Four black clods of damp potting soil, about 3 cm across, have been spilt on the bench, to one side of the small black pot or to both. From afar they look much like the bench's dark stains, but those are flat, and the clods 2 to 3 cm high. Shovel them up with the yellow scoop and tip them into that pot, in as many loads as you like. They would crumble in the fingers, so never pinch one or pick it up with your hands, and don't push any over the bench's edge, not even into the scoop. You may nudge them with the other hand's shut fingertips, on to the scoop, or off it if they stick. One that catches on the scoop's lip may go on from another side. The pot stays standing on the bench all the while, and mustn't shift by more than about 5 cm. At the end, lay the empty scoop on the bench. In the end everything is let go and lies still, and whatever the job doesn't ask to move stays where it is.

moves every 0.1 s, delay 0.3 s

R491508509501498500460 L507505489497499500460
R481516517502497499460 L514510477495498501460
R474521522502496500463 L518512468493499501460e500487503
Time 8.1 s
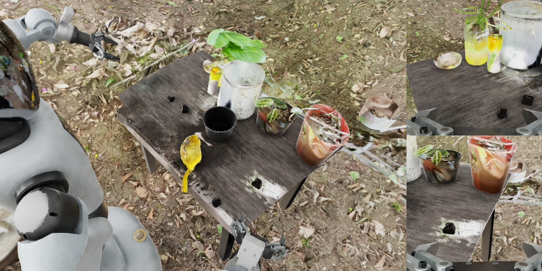C554 R543702322541560568586499449102e437662220 L415701501579558521525501403101e287662428

R481514515501497501482e498486498 L513507477496500501460e499481504
R482514515501497500494e500483498 L513507479496500501460
R479518518500497499500 L516509475495499501460
R473522522501496500500 L518513469494499501468
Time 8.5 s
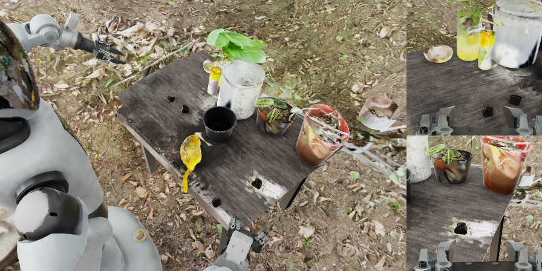C554 R537707328539558571588500452059e435662220 L420705493578560519528494404054e287661428

R481514515501497500500 L513508477496500500482e502482508
R482515514501497501500 L513508477495500501500e504477510
R480516519502496500500 L515509475494499502500
R474521522502495500500 L519510469494499501500
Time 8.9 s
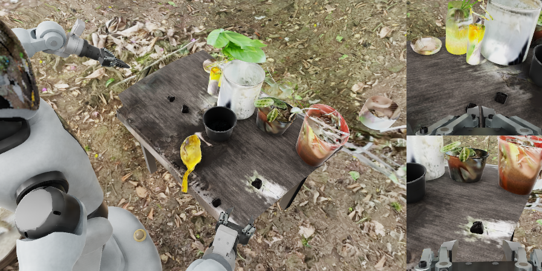C554 R529713335537557574590499456056e435658219 L425708484577562517530488405002e288658431

R482514515 L512509478496500501500
R482514515501497500500 L512509477496500501500e507488511
R479516519501497499500 L515510475494498501500e510486515
R473521522501496501500 L519511468493500501500
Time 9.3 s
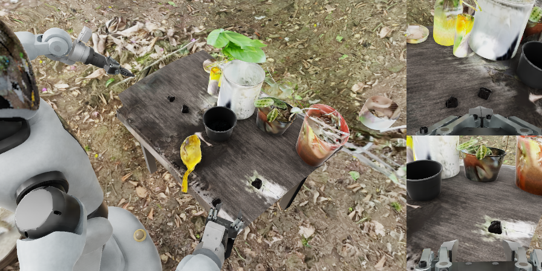C554 R522719342534555577592500460056e437657219 L431712475576564514533481407000e290652435

R480514516501497501500 L512507479496500500500
R482515515501497500500 L511509479496499500500
R479517518502496499500 L514511474494498501500
R473521521502495500500 L518512467493500502500
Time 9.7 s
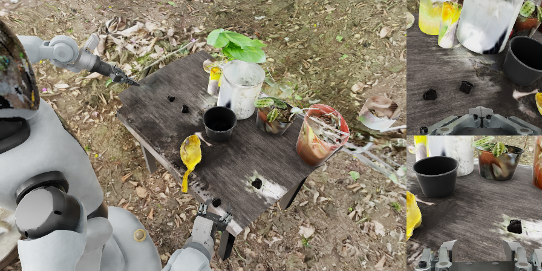C554 R514725349531553579593500464056e441655220 L437715466575566510534475410000e294649441

R482515514501497501500 L512508478496500501500
R481515514501497501500 L511509478496500500500
R480516518501497499500 L514511474494498501500
R475520521501496500500 L517513468493499502500
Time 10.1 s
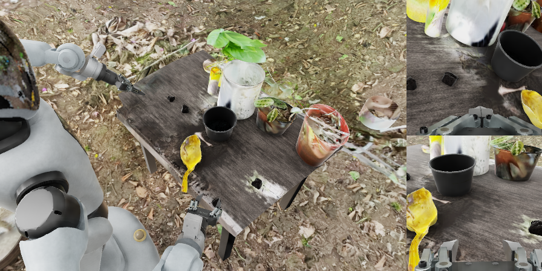C554 R506732356528551581595500468056e449654222 L443719457574567507537469413000e299649447

R482513515501497500500 L511508477495500501500
R482514514501497500500 L510509478495500501500
R480517518502496500500 L514511475494498501500
R475521519501495500500 L516512470494499501500
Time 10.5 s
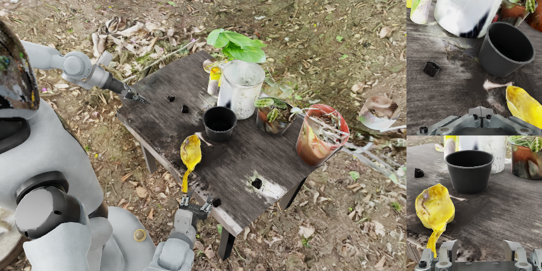C554 R498738363525549583596500472056e462651227 L448723447573568504539462416000e307649454

R482517511500497500500 L510509478496500501500
R483514509 L508508482496500501500
R487513510500498500500 L508507484496499501500
R486512510500497500500 L507507485497499501500
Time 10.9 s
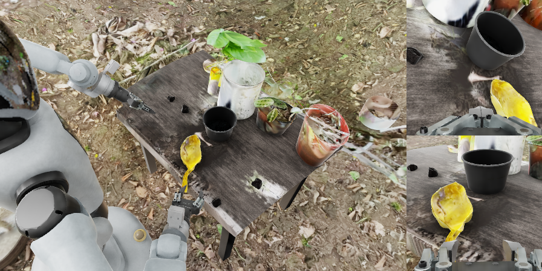C554 R491743370521547586597499476056e481647239 L454727438572569500541457420000e315649461

R490510507500498500500e514506516 L506506488497500501500
R492507506e509506511 L505505488
R494505505501499500500 L504504493498499500500
R495504505 L502504494
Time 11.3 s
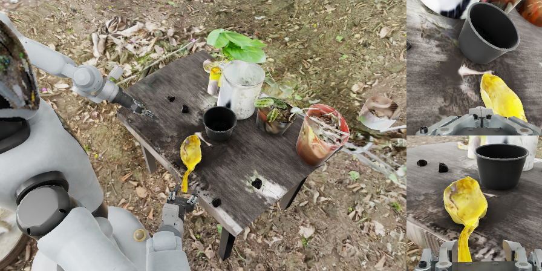C554 R486748374519546586598499479056e491647249 L457729432572569498543453422000e322650465

R496505504 L502504494
R495504504500499500500 L503503493498500501500
R495504504 L503503493
R497503503 L502502496
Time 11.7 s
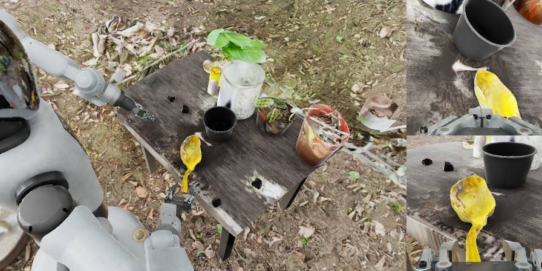C554 R484750376518546587598500480056e494649254 L459730430572569497543452424000e326650467

R498502502 L501502499
R500501500
hold
hold
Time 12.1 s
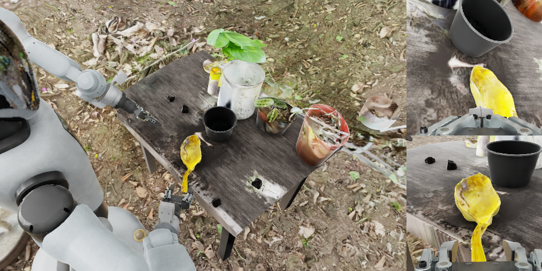C554 R482751378517546587598500481056e496650257 L460731427571570495543451425000e328651468

hold
R502509512502500499500
R503519523504500499500
R501517517
R502517513501500500500
R504518517502501500500
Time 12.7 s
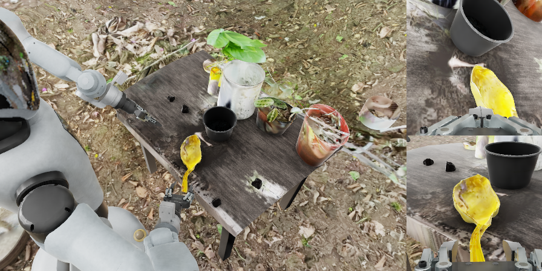C554 R483753381518543588598499480056e499652261 L460731427571570495543451425000e328651469

R503518518
R503516512501500500500e508512527
R502508506501500500460e505506517
R500505501500500499460
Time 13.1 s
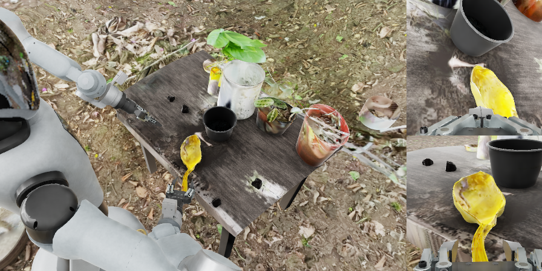C554 R483760388518541590598500481056e504659273 L460731427571570495543451425000e328651469

R501502499500501500460
R499501500500500500472
R500501500499500500472
R500501500499500500472
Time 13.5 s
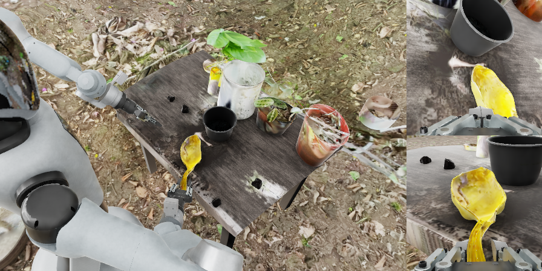C554 R484763390518539590598500480028e506662278 L460731427571570495543451425000e328651469

R504488496493498500490 L502501496
R509475491487496500490 L505503491499500500500
R518468487490495498490 L509506484e524497510
R522470486494493497490 L511508481498499500500e532497512
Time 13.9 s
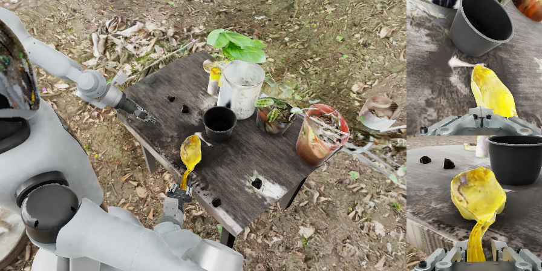C554 R484763390518542589598499481028e505660277 L460731427571570496544451425000e329651469

R521482485495495498490 L508507484
R525484485497495497490 L509508484
R525487481497493497490 L512509481499500501500
R533487478497493496490 L513509476498500501500
